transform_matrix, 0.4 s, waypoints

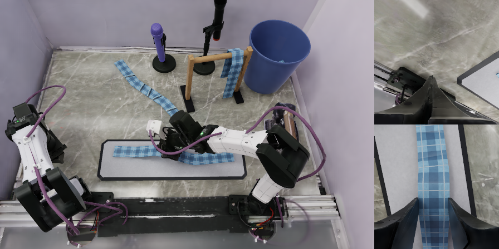R 185 35 63, 10 72 -68, 99 -12 1, 44. L 125 390 92, 12 11 -99, 70 -72 0, 0. Camera -217 -6 980, 49 -4 -87, 1 -100 6
right matrix: 0.075 0.992 0.097 0.185 0.680 -0.122 0.723 0.035 0.729 0.012 -0.684 0.063; gripper: 0.044
left matrix: 0.707 0.697 0.120 0.125 0.688 -0.717 0.112 0.390 0.164 0.003 -0.986 0.092; gripper: 0.000

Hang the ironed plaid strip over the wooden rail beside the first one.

right matrix: 0.169 0.913 0.370 0.233 0.545 -0.400 0.737 -0.011 0.821 0.077 -0.565 0.178; gripper: 0.028
left matrix: 0.704 0.702 0.111 0.125 0.692 -0.712 0.120 0.389 0.163 -0.007 -0.987 0.092
